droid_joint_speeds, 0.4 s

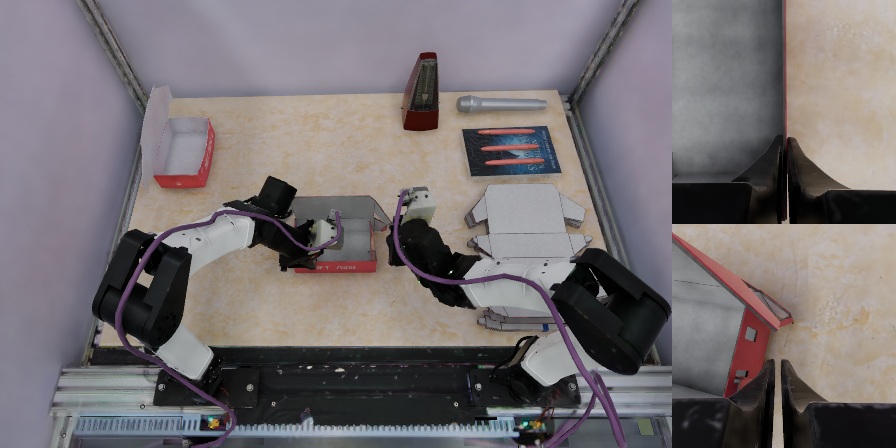R joints 48 84 32 20 25 27, 293 -67 81, 82 29 -50, 21 -96 -20, 4. L joints -26 91 50 -29 35 57, 249 102 51, -1 -64 -77, -100 0 2, 2. Camera -165 19 969, 49 3 -87, 0 -100 -4

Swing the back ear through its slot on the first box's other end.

[0.00, 0.02, 0.01, 0.02, 0.01, 0.01, 0.95, 0.00, 0.00, 0.00, 0.00, 0.00, 0.00, 1.00]
